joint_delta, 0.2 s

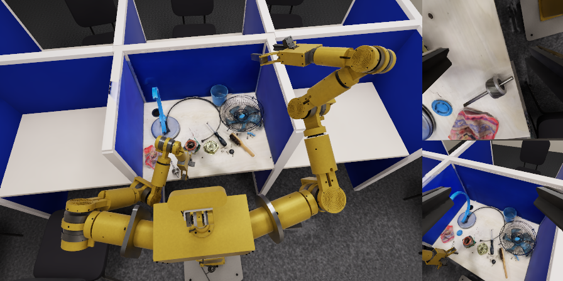R joints 23 83 112 -79 -3 139 -22, 511 -276 786, 71 45 -54, 47 -88 -11, 91. L joints -117 -112 -78 94 18 -119 -100, 355 74 87, 10 -5 -99, -96 27 -11, 90. Camera -176 -34 1444, 46 -3 -89, -10 -100 -2

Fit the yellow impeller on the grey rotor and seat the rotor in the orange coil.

L502506483512507498594501
